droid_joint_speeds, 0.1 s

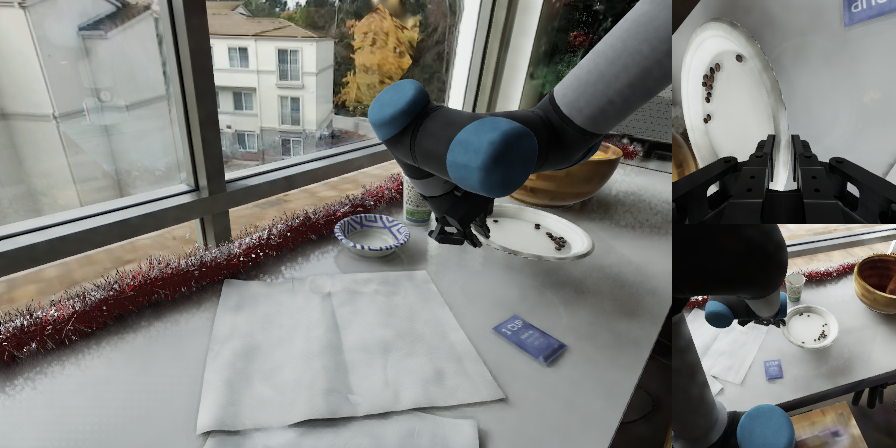R joints -196 -77 132 -144 -131 -179, 395 -143 95, -19 -63 -75, 22 72 -66, 13. Camera 157 420 390, 64 -63 -45, -69 -72 3

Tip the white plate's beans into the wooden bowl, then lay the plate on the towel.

[-0.32, 0.09, -0.56, 0.28, 0.06, -0.28, 1.00]
